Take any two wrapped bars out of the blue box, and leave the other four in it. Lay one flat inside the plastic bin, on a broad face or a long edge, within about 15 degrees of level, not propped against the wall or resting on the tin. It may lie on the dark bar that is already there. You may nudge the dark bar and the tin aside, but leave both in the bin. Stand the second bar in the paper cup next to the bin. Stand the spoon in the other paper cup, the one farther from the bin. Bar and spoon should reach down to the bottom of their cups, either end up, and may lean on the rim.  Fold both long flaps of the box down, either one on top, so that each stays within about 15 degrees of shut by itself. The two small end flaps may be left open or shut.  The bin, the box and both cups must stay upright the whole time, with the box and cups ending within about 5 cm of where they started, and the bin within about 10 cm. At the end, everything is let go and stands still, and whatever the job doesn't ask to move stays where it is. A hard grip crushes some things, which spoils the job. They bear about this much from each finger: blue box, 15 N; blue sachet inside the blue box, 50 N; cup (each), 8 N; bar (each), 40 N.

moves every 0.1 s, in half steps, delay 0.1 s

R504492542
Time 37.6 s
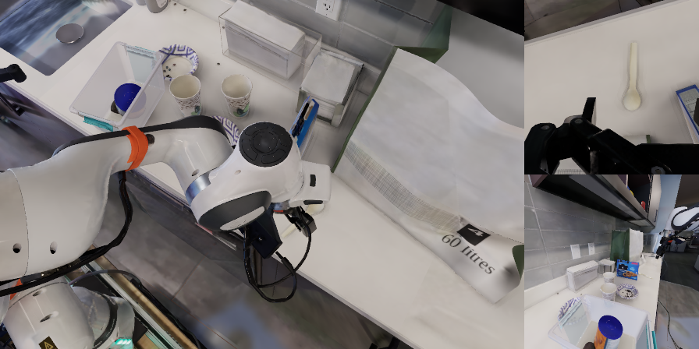C563 R513696324515598510436502577088e402593268

R507482584
R511474622500498500500
R517470644498496500500
R521478650494486502493
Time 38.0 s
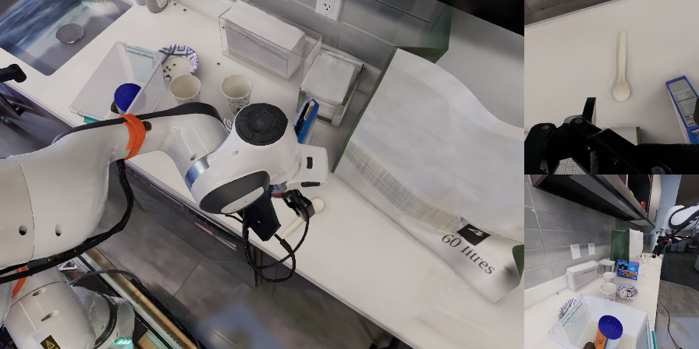C563 R513693337516598510434503575088e405593272

R523484648490476504493
R523492638488468504488
R525496628486462504493
R523500616484456504488
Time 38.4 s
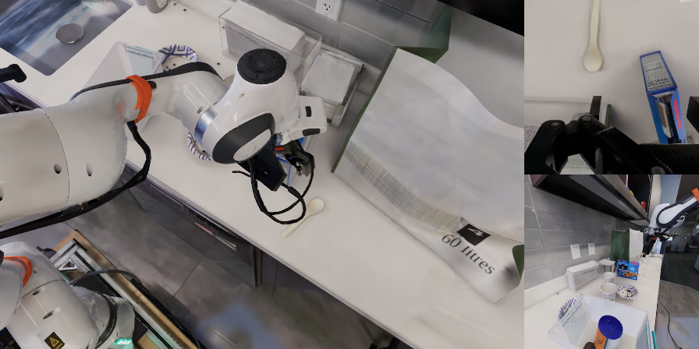C563 R514691357516598508424507565074e413594282

R525500608484452502493
R523498604482450502488
R523498604482450502493
R521496574486464502495
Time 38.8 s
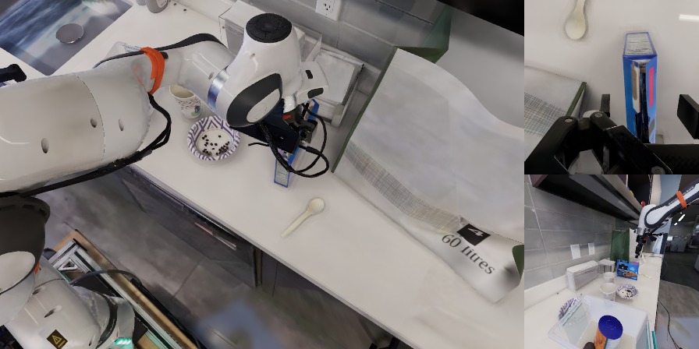C563 R515692370514599505413510548062e419596290

R520494544490476500500
R518494516494488500500
R514490502494492500500
R510488498496494500500
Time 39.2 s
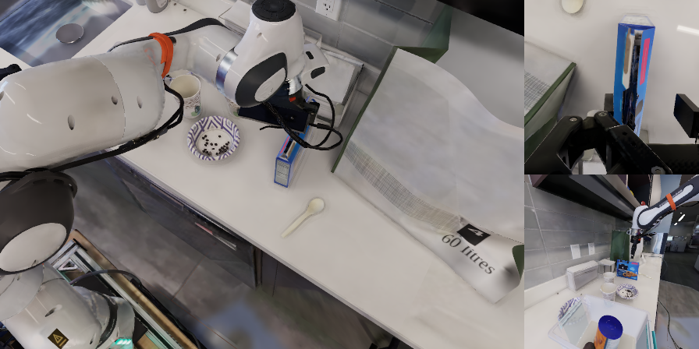C563 R516693378514599503408511538059e423598296

R510488496496496500500
R510490496
R508496496
R506500498
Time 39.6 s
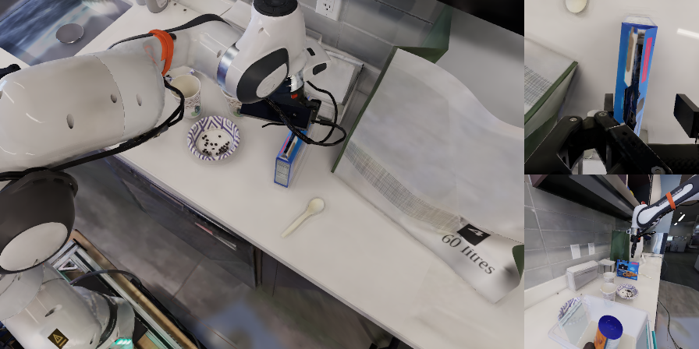C563 R517691378514599502407512536059e423598297

R504504498
hold
hold
hold
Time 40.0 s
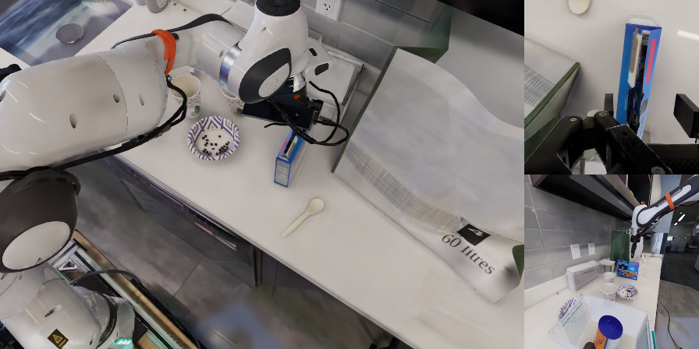C563 R518692377513599501407512536059e424599297

hold
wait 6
R524506510494504496490
R548512520488508492490
R566524530484512488483
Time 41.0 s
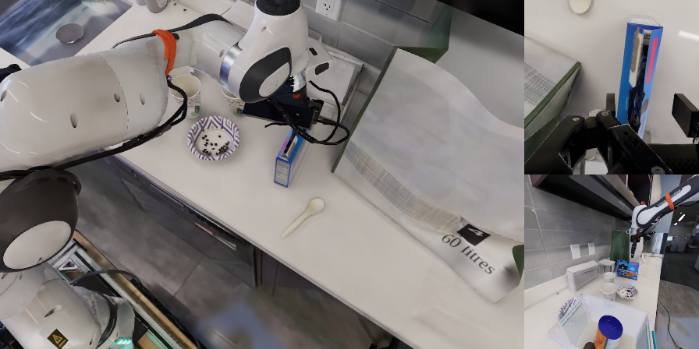C563 R520691378515599500408514535049e425600299

R574534535480516488490
R556546532484514492494
R536548528490512496500
R516548520494508498500
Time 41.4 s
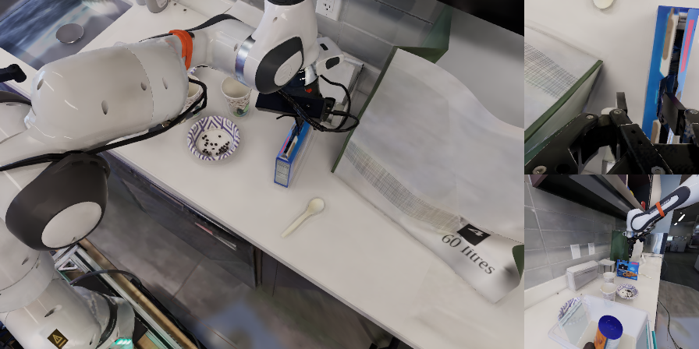C563 R528697381519598492410521538040e430603305

R506542514496506498500
R490528516498506498500
R478520524500506496500
R468514528502504496500
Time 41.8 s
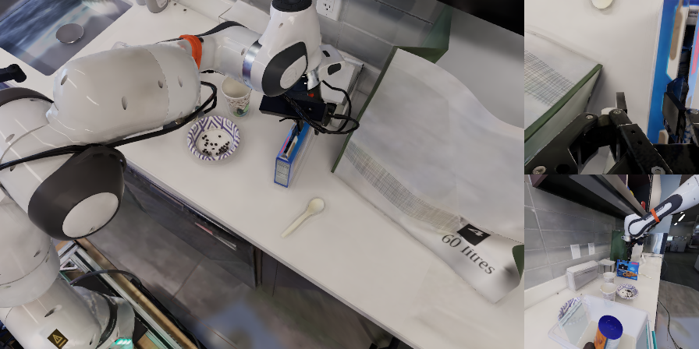C563 R528702381518598489410521539040e433606308

R460514530502504496500
R456518526
R454520522
R464518514
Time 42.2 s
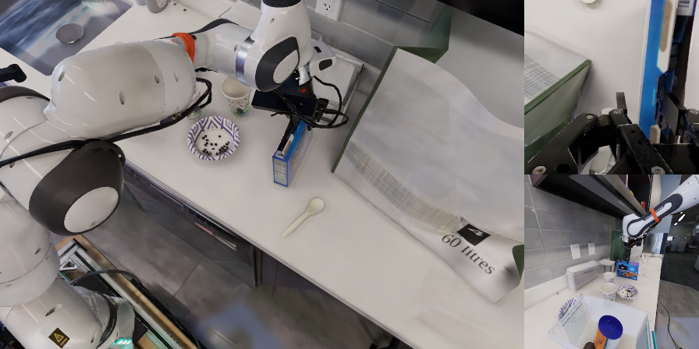C563 R524703385518598489410521539040e432606309

R476512508502504496500
R506510492502504490500
R534510480500504486500
R548508474498504484500
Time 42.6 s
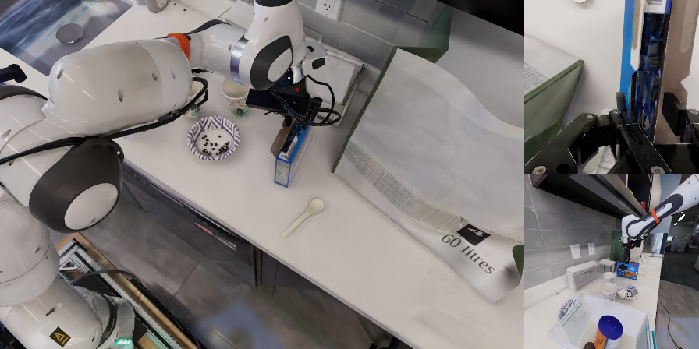C563 R523704386520597488411523538040e432606309

R554508470498504484500
R556504474498504486500
R554502478500504486500
R538502488500504490500
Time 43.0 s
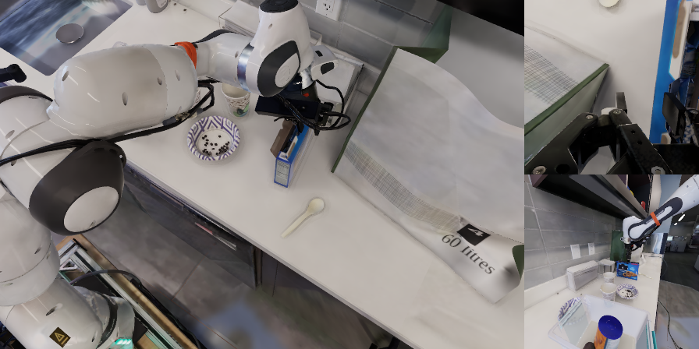C563 R531704380526595486412530538040e432606309

R526504498502502492500
R506480520504502498500
R496456538506502502500
R480456556506502504482
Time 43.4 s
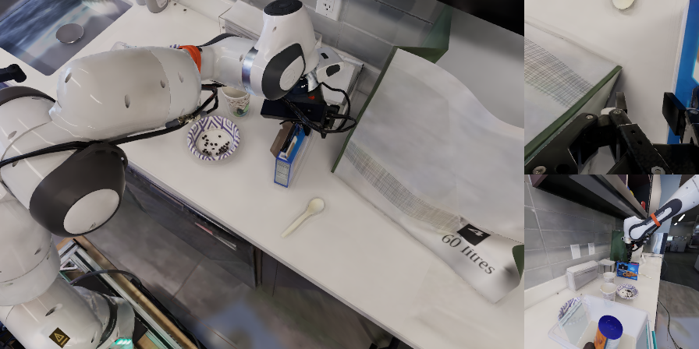C563 R534701380528595486413531538040e433606309

R466468564504502506482
R458486566504502506486
R464502552504504506500
R470510546502506506484
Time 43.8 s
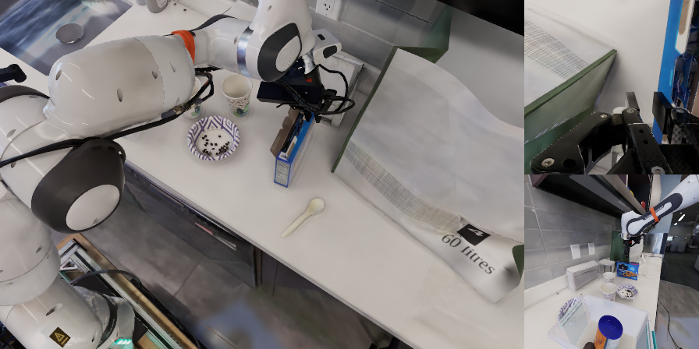C563 R531696386528595487412531537022e432606310

R474512540502506506484
R476510538502506506488
R476508536504506504500
R476506534504506504500
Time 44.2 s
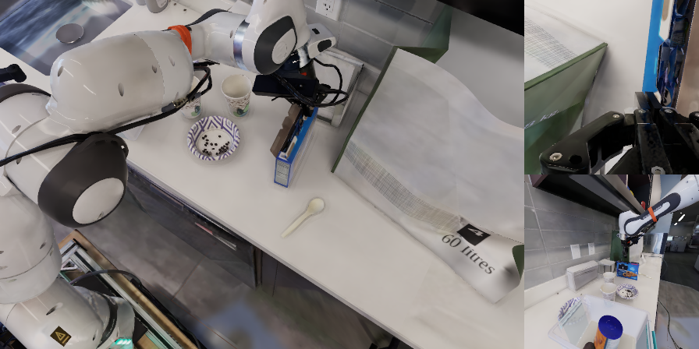C563 R528697390527595487412530537006e432607312

R476506532504506504500
R476506532504506506500
R474506532502506506500
R478506526502506506500
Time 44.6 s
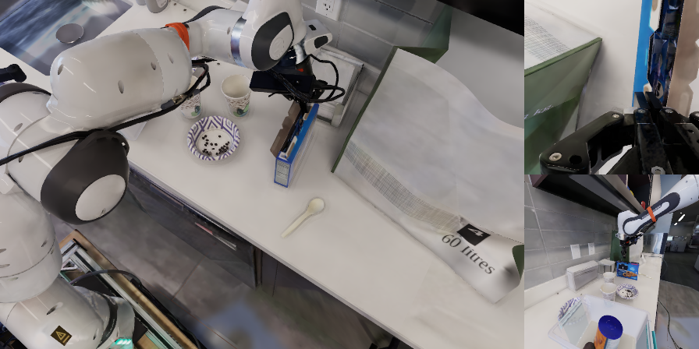C563 R527697393527596488412530537006e432608313

R482506522502508504500
R484506518502508504500
R486506516502506504500
R486506514502506504500
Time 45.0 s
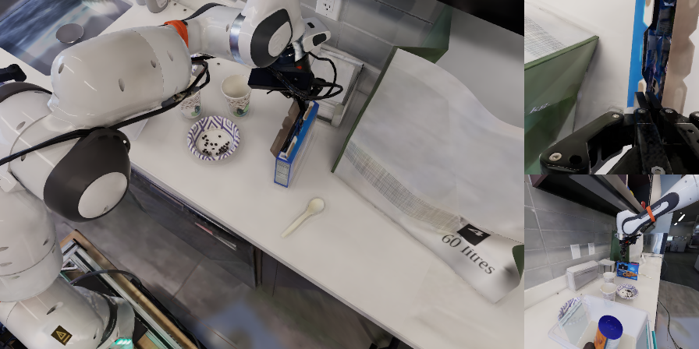C563 R526697394527596487412529537006e432608313

R486506514502506504500
R488506512502506504500
R494504508
hold
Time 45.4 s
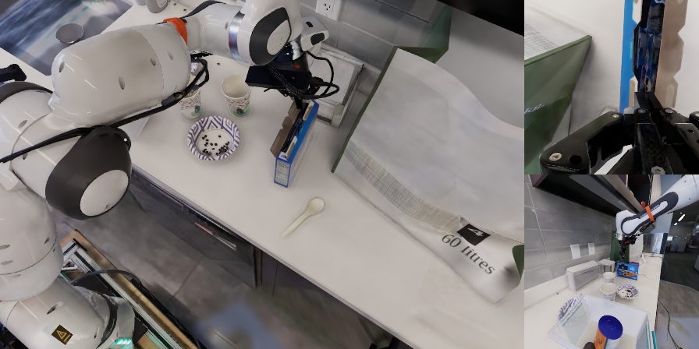C563 R524697396524596488412527540006e432609314

hold
hold
hold
hold
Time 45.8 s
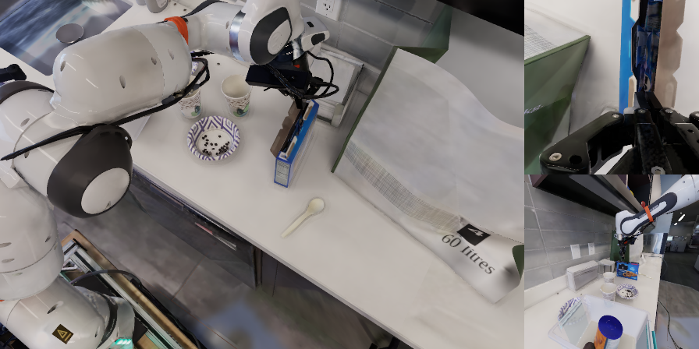C563 R525697396524596488413527540006e433609315

hold
hold
R510506496500498500516
R522512494500498500516
R532522492500498500525
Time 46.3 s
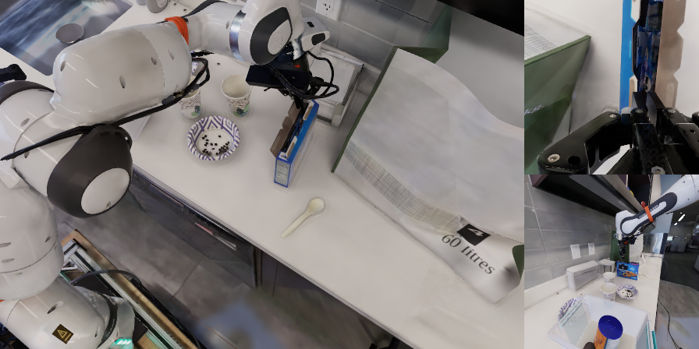C563 R525698396524596488413527540014e433609315

R538532492500498500515
R532544498502496500513
R526554502504494500505
R520544506504494498500
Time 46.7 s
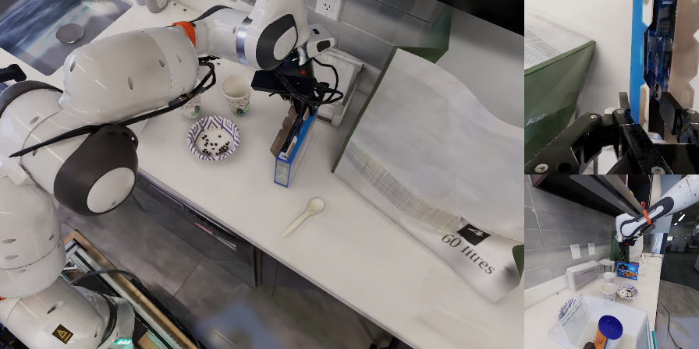C563 R528703394524596486413528542035e434611316

R514528506504494498500
R522512500504494498500
R532500494504494496500
R544494488504494494500
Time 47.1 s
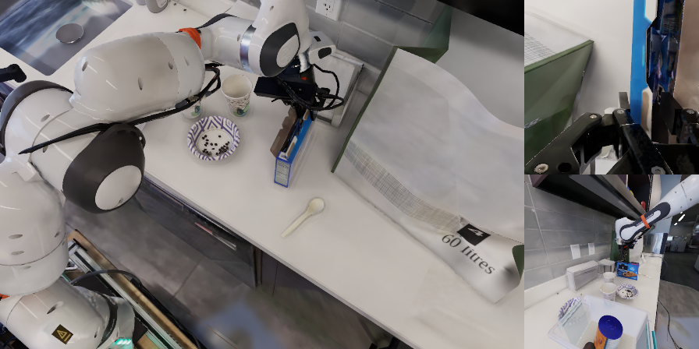C563 R529706394524596485413528541035e436613318

R550492486502494494500
R554492486502492494500
R556494486502492494500
R544498492500492494500
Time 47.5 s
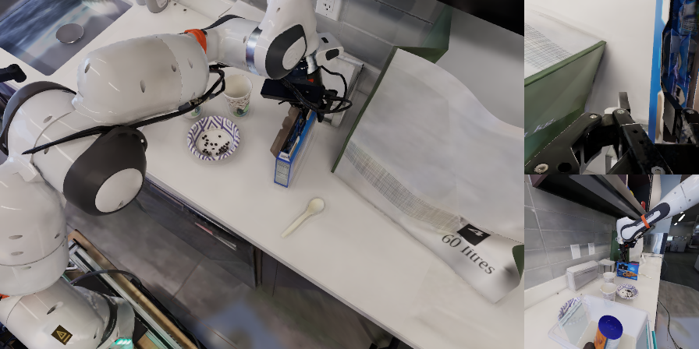C563 R534705391525596485414529542035e436613317

R534500498502492494500
R514478504502492496500
R498454508502492498500
R478452514502492500485
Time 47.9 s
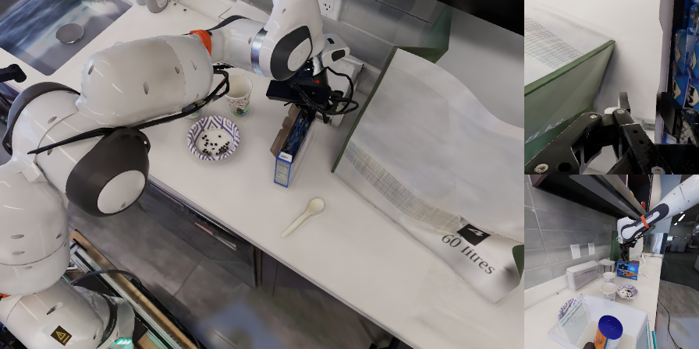C563 R537703391526596486414530542035e437613317

R460460514502492502485
R450470514502492504489
R458482508500494502500
R460492502500496502486
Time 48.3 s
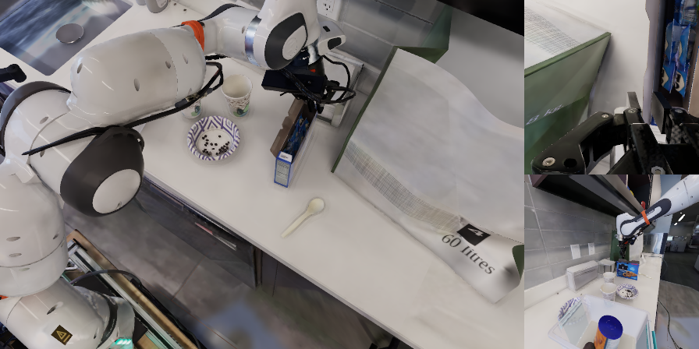C563 R533698394526596487414529541020e436612317

R464498498500496502486
R464500496500498502490
R464500494
R464498492
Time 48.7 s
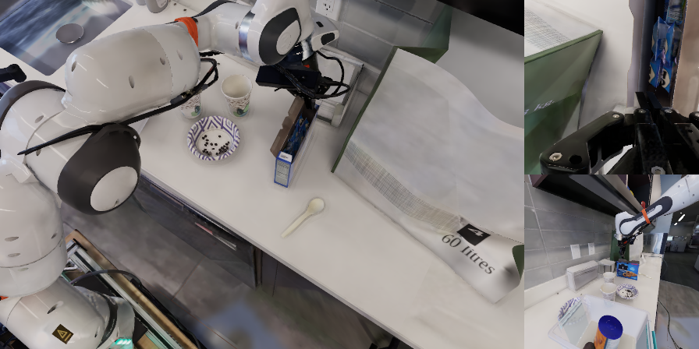C563 R530698396526596487413529540006e434611317

R464496492
R464496492
R470496490
R476496488
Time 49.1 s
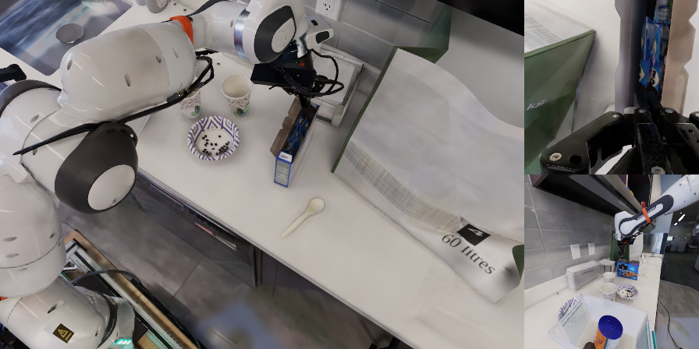C563 R527698398525596487413528540006e434611317

R480498486
R484498484
R484498484
R484498484
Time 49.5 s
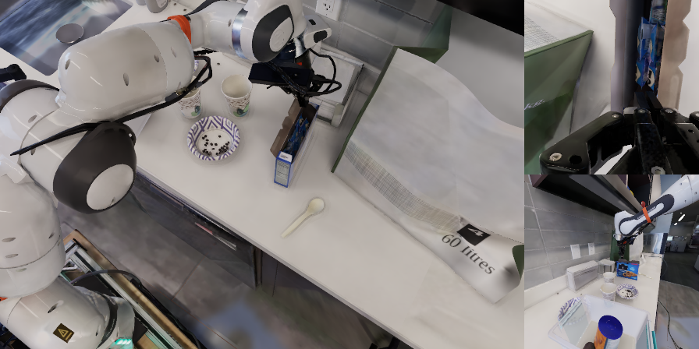C563 R526698398525596487413528540006e433611316

R486496486
R492496490
R500498492
R506500496
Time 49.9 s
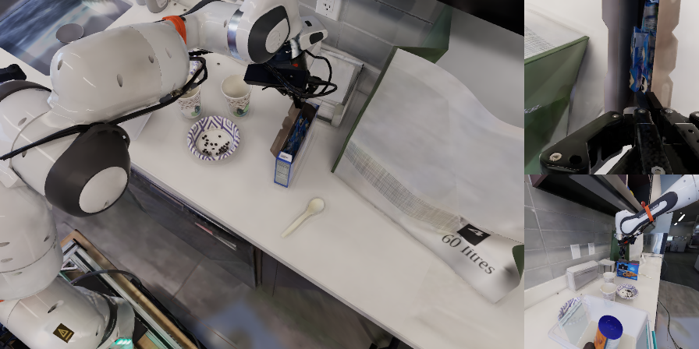C563 R523697396524596487412527540006e432609315

R510504500
R512504504
R510504506
R508502506
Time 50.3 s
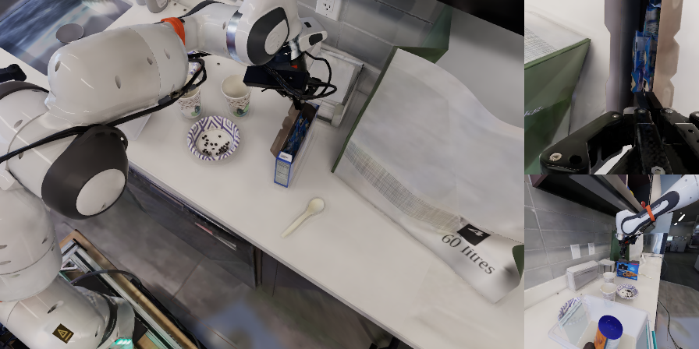C563 R523697395525596487412528540006e432608314

R506502506
R504502506
R504504504
R504504504
R510524502502500502500
R516544498
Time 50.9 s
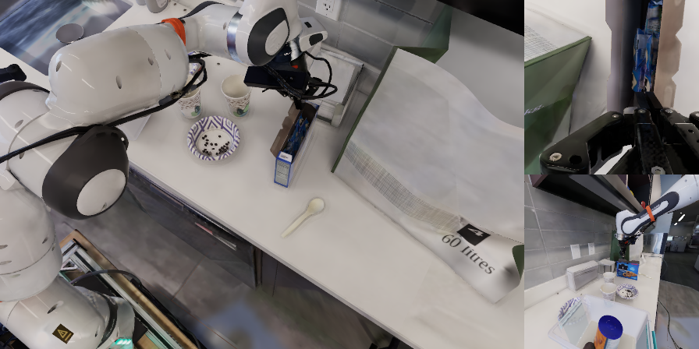C563 R524697396525596488413528539006e432609314

R520560496502500504500
R520566494
R514554496
R508544498
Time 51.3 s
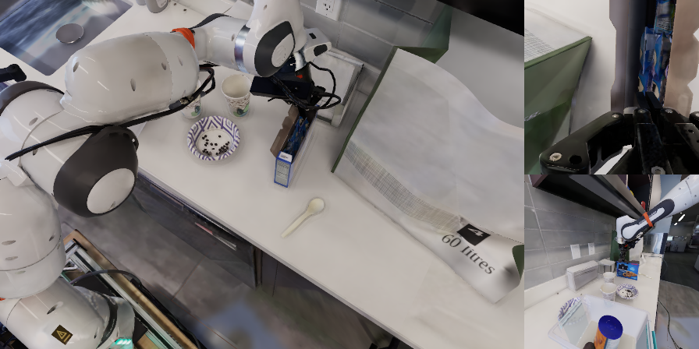C563 R527705395525596488413528540006e434611316

R504532498
R502524498502498506500
R502520498
R502518498
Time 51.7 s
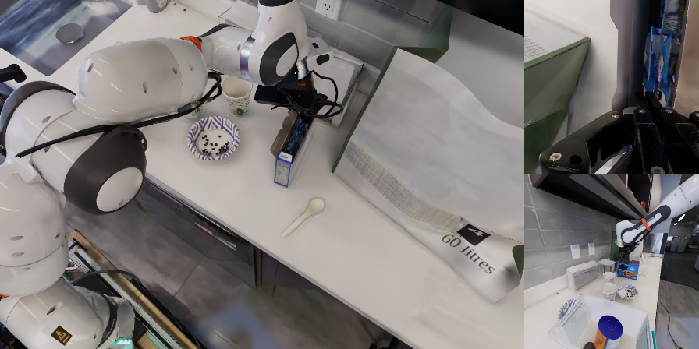C563 R529711394525596487413528540006e436613317

R502520500
R500518500
R498514500
R496508500
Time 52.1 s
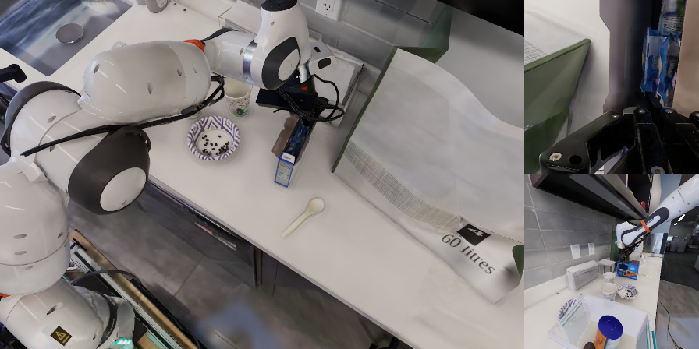C563 R530713394525596487413528540006e437613318

R492506502508498512500
R490506504510498520500
R486508504514498528500
R486510504514496532500
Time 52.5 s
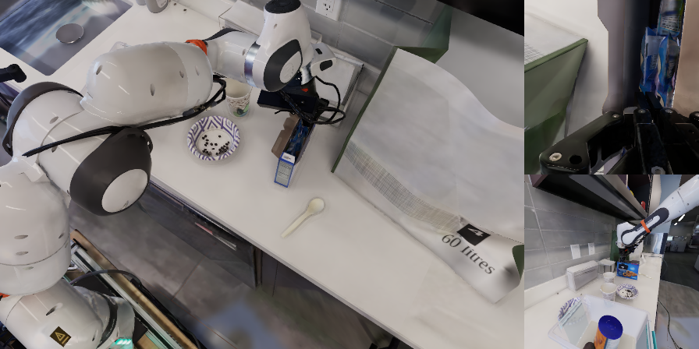C563 R530714394521597491412523542006e438614317

R486508504510496528500
R484508504506496522500
R484510506504496522494
R482510506506496528494
